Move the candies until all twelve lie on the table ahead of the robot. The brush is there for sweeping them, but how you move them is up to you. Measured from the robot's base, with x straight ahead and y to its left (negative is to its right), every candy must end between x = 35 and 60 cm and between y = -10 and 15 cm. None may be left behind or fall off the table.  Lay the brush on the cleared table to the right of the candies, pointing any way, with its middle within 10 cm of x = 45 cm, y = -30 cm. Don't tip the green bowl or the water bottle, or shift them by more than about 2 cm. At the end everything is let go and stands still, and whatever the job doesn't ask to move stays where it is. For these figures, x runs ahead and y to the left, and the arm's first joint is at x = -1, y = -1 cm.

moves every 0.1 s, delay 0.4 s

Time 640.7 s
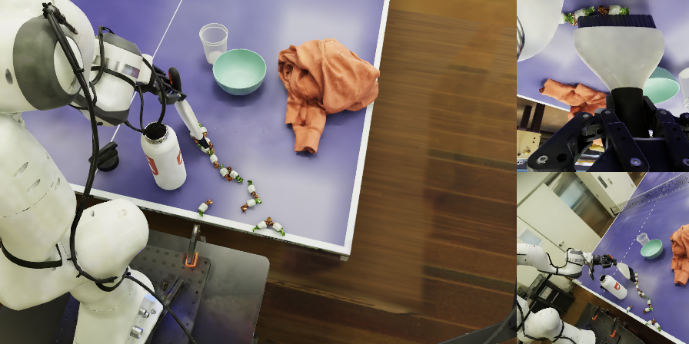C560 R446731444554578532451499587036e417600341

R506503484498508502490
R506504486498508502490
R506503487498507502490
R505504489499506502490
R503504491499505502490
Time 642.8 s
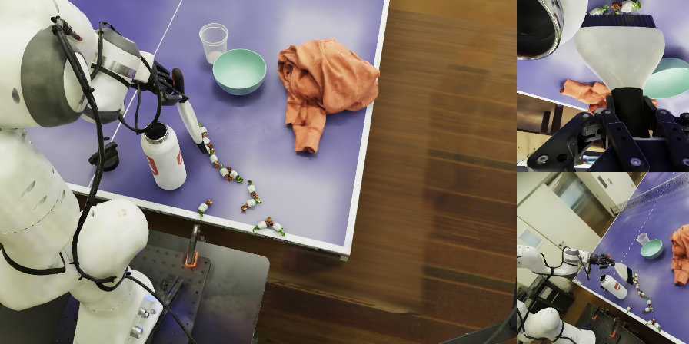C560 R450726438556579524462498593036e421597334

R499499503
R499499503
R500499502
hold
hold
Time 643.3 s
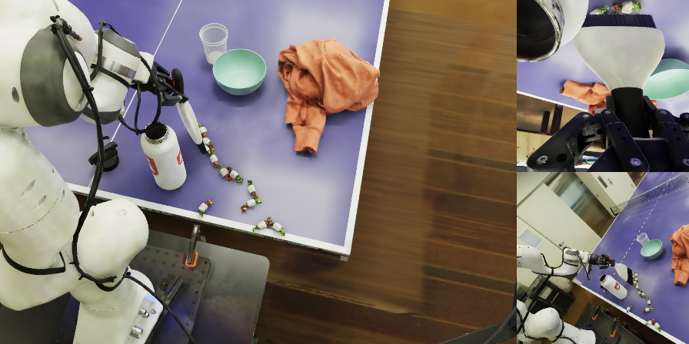C560 R450726438556579524462498593036e421597335

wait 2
R509501492500508500490
R517501484500516500490
R525500477500523499490
R529498472500527498490
R530498470500529498490
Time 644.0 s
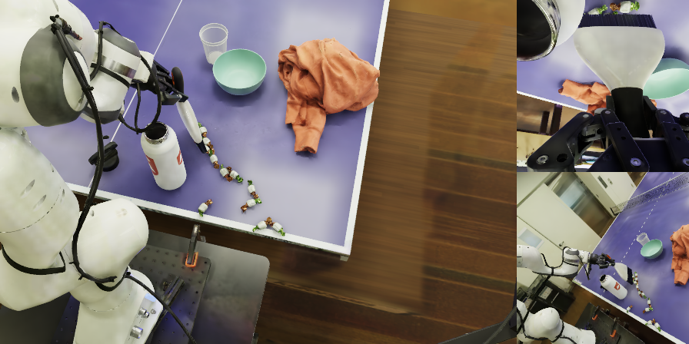C560 R450726438556579524463498593036e421597335

R530498469500530498490
R530498468500531498490
R529498467500531498490
R528497466500531498490
R526497465500531497490
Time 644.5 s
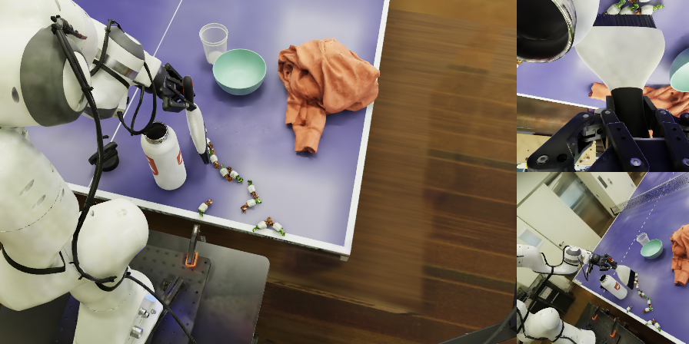C560 R458727429559580506492499600036e421597335

R523497464500531497490
R521497463500531497490
R518497462500532497490
R516496462499532497490
R514496461499532497490
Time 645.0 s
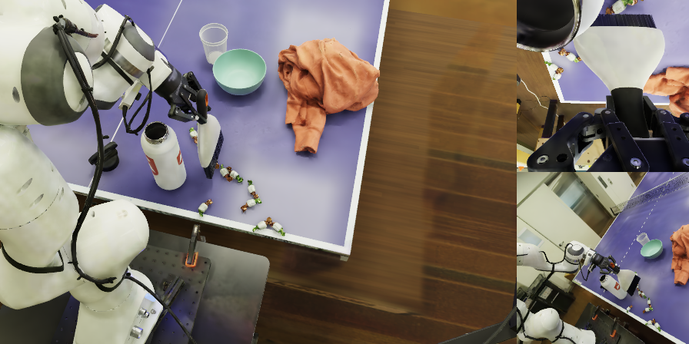C560 R467727418557581485528499596036e422598337

R512496461499531497490
R510496459498531497490
R507496458498531497490
R505495457498532497490
R503495457498532497490
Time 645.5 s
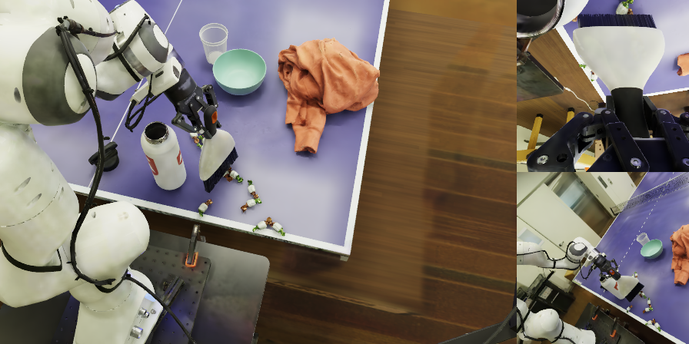C560 R472728406548581465560499580036e423598337

R500494456497532497490
R498493455497531498490
R496493454497531498490
R494492453497531498490
R492500456497529499490
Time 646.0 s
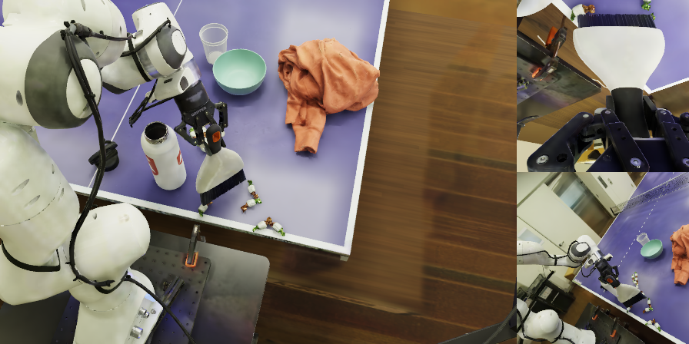C560 R473728392533580450585499553036e425598337

R490509458498526499490
R491517468498519499490
R492523477498512499490
R498519493499506499490
R503514504499502498490
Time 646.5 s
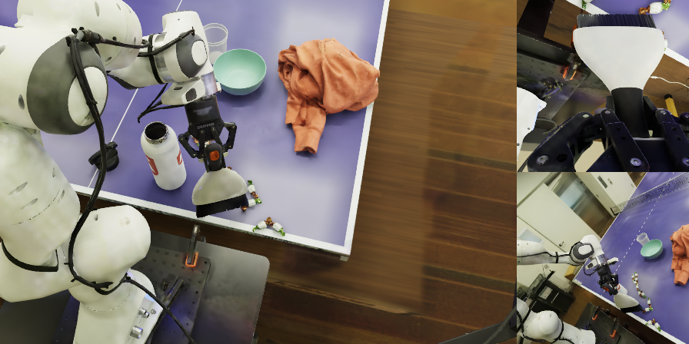C560 R473729380514579440598499521036e427598338

R504508515
R502504524498499499490e485512529
R500502533498498500490e482515534
R500503537497497499490
R501502539497496499490
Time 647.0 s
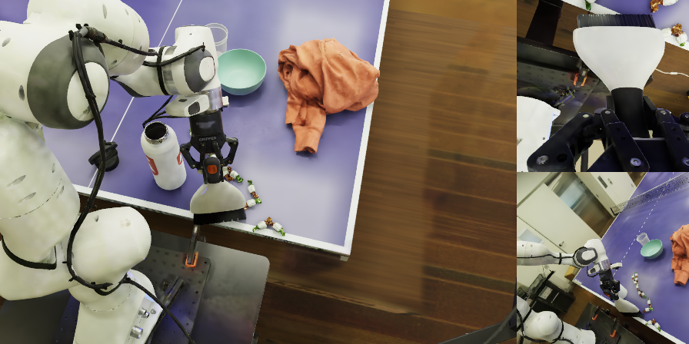C560 R473735378510579439599498513036e426600342

R502501538496497499490
R502500537495497499490
R501501536495497500490
R500501536495495500490
R500501536495495500490e485525532
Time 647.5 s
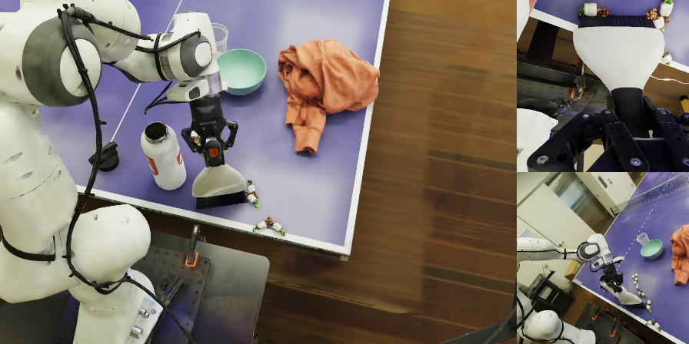C560 R472736393512580441598498517036e421605351

R500500533495494500490e486524529
R500500531495494500490
R500499524495495500490
R499499518495497500490
R500486505495500500490
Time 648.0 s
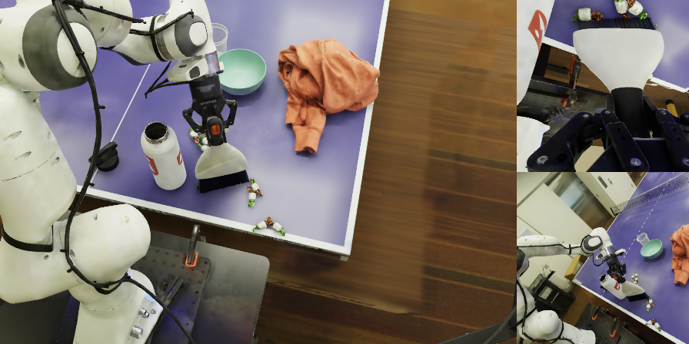C560 R473736408517580442597497525036e416611361

R500473495496501500490
R508469481494503500490
R517468469493504500490
R525476459492505500490
R529483454491506500490
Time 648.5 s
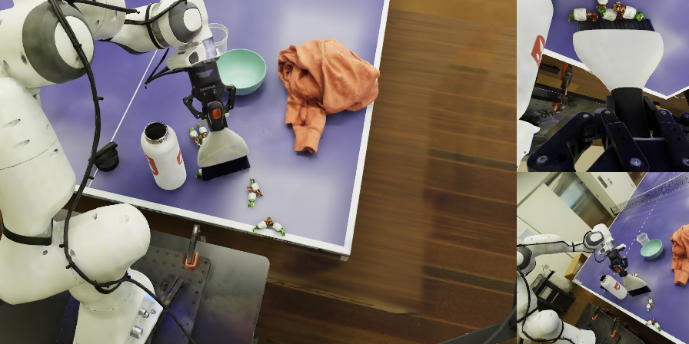C560 R473735417522579443595496531036e413615366

R530491450491506500490e511493493
R530495448491506500490
R530496448492505500490
R530497449493505500490
R531498450494505500490
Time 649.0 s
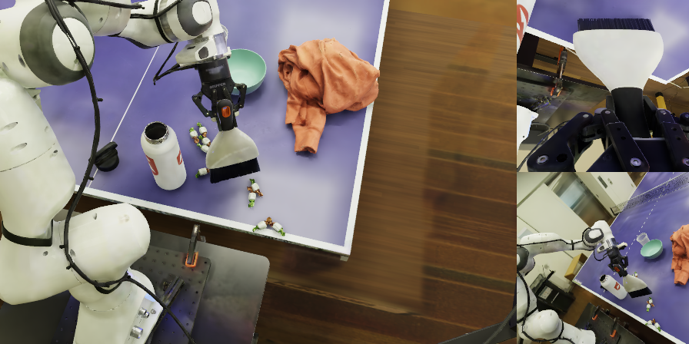C560 R482728409520576438596496527036e415614364

R531499451495505501490
R531500451496504501490
R531500452497504501490
R520500463498503501490
R517500465498502501490
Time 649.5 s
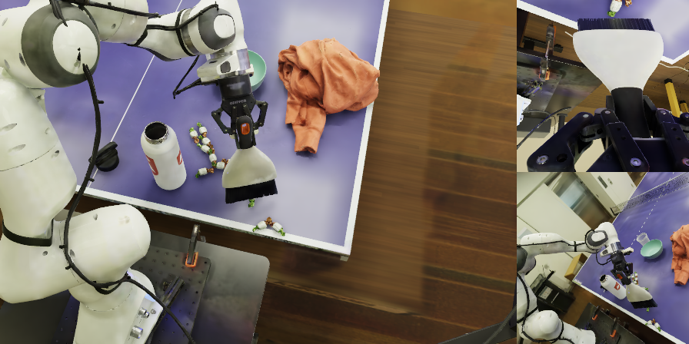C560 R494727395517571432598497521036e418613364

R514500468499502501490
R513500468
R509500473
R508500474499502502490
R506499476
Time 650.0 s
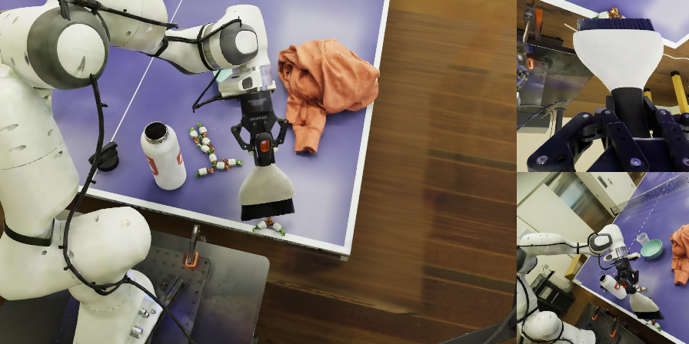C560 R504727384515569429599496517036e422613364

R506499477
R505499478
R504499479
R503499480
R503499481500501502490
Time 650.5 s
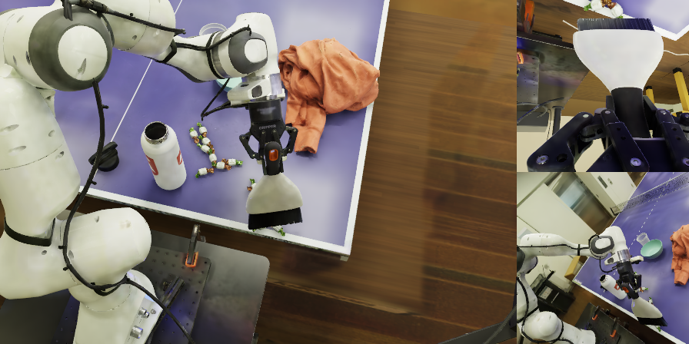C560 R508727378513569429599496515036e423613363

R503500481
R501500483
R499500485
R497499486
R497499488
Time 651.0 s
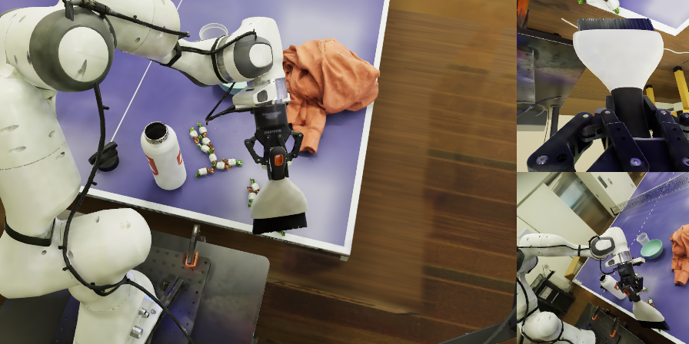C560 R511727375513569428599496514036e424612363

R497500490
R497500494
R497501498
R497501501
R498501502
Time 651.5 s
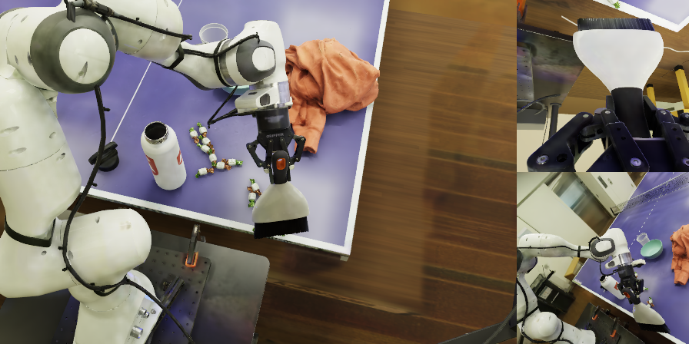C560 R512727372512568428599497514036e425611362

hold
hold
hold
R502500499
R502500499
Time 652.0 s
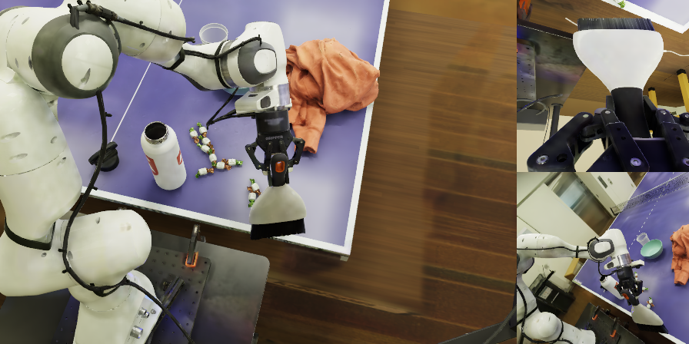C560 R510727372511570429599499514036e427610359

R502500499
R502500499
R502500499
R502500499
hold
